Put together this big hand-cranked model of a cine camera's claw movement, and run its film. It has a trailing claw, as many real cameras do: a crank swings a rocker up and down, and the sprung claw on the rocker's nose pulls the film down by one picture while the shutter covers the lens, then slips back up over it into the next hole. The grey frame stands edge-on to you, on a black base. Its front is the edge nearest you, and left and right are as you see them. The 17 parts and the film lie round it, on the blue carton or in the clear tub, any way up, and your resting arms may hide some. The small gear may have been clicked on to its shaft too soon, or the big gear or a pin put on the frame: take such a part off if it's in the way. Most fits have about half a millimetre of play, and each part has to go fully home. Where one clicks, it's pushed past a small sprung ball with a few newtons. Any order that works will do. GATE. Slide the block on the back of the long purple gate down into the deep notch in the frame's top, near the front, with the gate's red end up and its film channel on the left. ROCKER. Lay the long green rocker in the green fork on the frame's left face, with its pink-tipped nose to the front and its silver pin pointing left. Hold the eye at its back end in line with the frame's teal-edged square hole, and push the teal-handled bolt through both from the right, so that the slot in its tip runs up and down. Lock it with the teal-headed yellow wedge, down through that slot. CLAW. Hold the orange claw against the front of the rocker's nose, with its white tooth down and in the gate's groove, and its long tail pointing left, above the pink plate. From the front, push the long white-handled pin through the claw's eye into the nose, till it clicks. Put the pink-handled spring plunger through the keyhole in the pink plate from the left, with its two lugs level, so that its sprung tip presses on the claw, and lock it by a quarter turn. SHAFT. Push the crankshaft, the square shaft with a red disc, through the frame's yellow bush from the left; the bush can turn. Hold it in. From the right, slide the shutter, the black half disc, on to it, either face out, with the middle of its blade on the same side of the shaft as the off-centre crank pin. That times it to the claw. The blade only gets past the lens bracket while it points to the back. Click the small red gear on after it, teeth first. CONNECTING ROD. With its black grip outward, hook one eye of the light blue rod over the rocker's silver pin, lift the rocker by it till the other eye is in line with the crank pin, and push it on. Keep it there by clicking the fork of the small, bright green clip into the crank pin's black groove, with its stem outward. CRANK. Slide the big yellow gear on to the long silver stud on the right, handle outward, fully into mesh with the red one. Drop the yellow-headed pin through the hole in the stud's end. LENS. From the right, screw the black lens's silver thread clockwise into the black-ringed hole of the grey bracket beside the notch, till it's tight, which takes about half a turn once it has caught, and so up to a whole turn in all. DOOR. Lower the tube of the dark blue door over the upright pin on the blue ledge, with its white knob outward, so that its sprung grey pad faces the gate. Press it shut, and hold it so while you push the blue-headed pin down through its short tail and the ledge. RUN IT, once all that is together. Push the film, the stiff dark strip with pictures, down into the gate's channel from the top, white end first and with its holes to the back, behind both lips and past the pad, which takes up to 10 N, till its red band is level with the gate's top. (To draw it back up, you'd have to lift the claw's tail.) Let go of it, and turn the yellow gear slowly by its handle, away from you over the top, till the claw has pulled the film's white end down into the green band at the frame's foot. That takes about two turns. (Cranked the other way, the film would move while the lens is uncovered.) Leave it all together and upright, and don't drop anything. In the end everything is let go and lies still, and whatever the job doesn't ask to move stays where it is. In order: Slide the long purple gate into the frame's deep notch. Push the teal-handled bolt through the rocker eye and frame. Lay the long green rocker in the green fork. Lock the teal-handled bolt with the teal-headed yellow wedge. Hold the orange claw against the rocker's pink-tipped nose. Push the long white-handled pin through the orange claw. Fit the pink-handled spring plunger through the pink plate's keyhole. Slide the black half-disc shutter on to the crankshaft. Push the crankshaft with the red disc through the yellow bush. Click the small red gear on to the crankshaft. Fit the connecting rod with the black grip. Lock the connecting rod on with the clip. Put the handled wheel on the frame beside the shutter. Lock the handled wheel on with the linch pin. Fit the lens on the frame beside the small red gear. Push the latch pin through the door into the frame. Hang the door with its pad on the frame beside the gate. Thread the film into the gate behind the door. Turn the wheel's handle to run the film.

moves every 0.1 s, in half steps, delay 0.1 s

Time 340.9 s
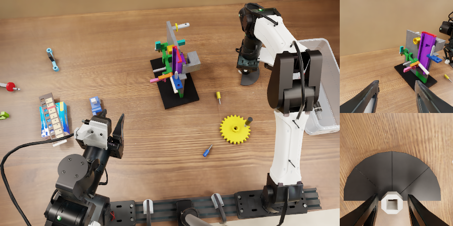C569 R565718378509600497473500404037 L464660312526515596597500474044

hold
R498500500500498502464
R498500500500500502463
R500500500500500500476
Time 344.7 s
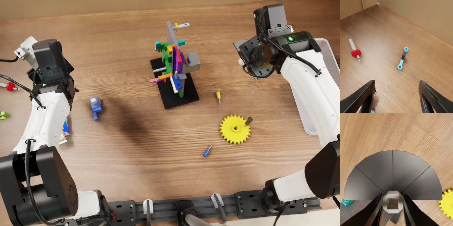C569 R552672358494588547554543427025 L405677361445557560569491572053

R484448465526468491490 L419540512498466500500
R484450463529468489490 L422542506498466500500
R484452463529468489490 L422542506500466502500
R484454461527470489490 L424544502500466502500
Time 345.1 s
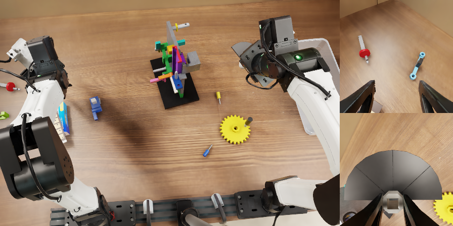C569 R551668352490582556565548441025 L393686363438560550558493581053

R486456463527470489490 L424548498498468502505
R486460461529470487490 L424550494498468502505
R486462461529472487490 L426550492500468504500
R486464461529472487490 L429552488500468504500
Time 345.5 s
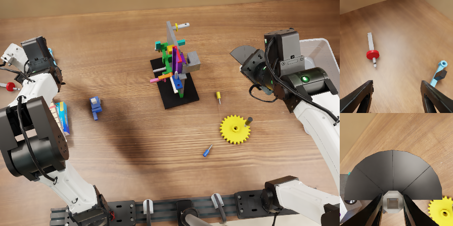C569 R550665346487576564575550456025 L382696364432562539546495588057

R488464463529472487490 L429556484498468504500
R490468463527472487490 L431554484498468504500
R488470461529472485490 L431556480498468506500
R486470457533470484490 L433558476500470506500
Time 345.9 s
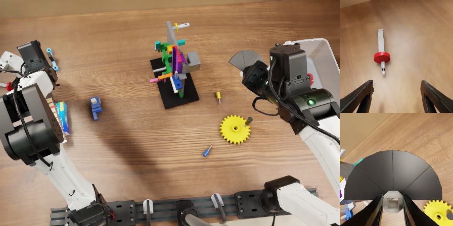C569 R549663341483569571582549472025 L373706363428564528535498594057

R488474463529474485490 L445546477500474506500
R490474461531474484490 L465524480500480504500
R490478459533472482490 L481502489502488506500
R490482453537468478490 L486492491502490506500
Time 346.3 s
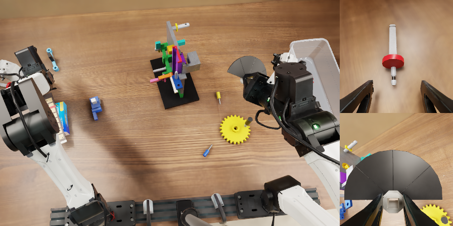C569 R548662335478560577588545490025 L367712362426564522527499596057

R490480453541468478490 L489496489500492504500
R488486453541468476490 L488498491502492504500
R486490455541470474490 L491498489500492504500
R486490457543470474490 L493500490500494504500
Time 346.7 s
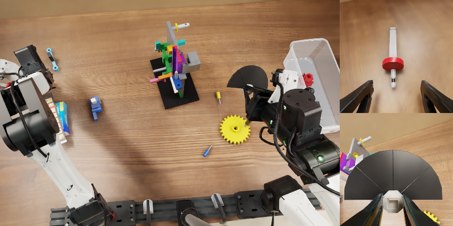C569 R547661328471545585593536512025 L367712361425563521526499597057

R488496461541474474490 L494502492
R491492474531482482490 L496504494
R491490478529484483490 L498506496
R493490480531486484490 L500506496
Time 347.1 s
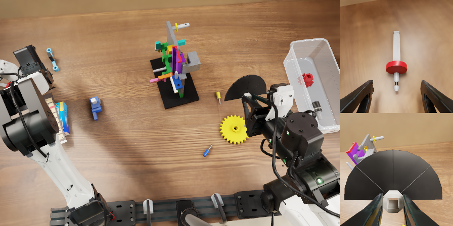C569 R546663324467534588594523527025 L366711361423561519524499597057

R493492476531484486490 L502506498
R495488482523488489490 L502504498
R493488484523490489490 L502506498
R493488484527490489490 L502506498
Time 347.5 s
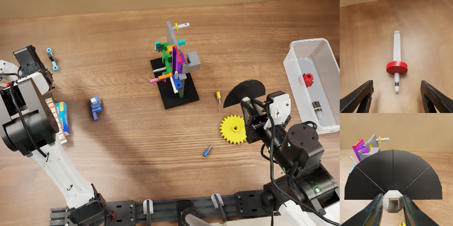C569 R545664321464527589593513534025 L366711361423561519524499597057

R493492482531488488490 L502506498
R495490484527490489490 L502504498
R497488488518494493490 L502504498
R495484490512494497490 L502504498
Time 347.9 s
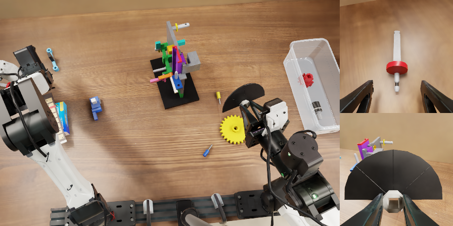C569 R545666320462520590592503539025 L366712361423561519524499597057

R494480492510496501490 L502504498
R496480494508496502490 L502504498
R496480494508498502490 L502504498
R498480494508498502490 L502502498
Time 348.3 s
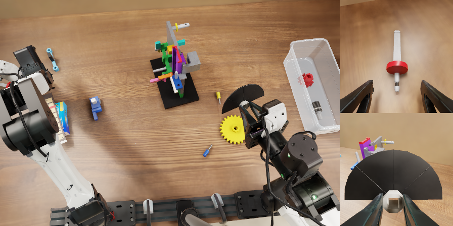C569 R545666319461520590592502540025 L366712361423561519524499597057

R498484494506498502490
R500488496
R500490498
R500492500
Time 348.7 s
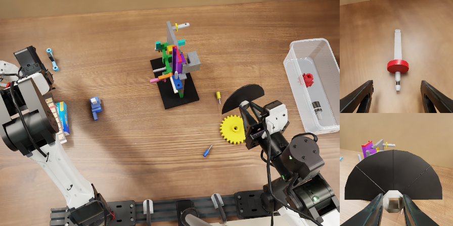C569 R544665319460518590591501541025 L366712360424562519524500597057

R500492500
R500492500
R500494500
R500494500
R500494500
R500494500
R500494500
